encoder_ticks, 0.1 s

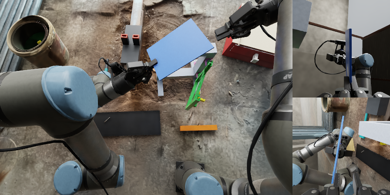R joints -99 -109 -66 -140 143 -48, 497 -246 419, -27 86 -44, 8 -43 -90, 22. L joints -80 -120 -124 122 28 -161, 427 -46 340, 43 -81 40, 7 48 88, 4. Camera 159 -57 831, 27 6 -96, 8 -100 -4
918,805,1297,456,3678,1505,22,1141,682,632,3439,2368,221,4

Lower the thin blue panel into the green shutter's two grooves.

839,966,1021,727,3720,1401,22,1107,701,612,3339,2417,191,0
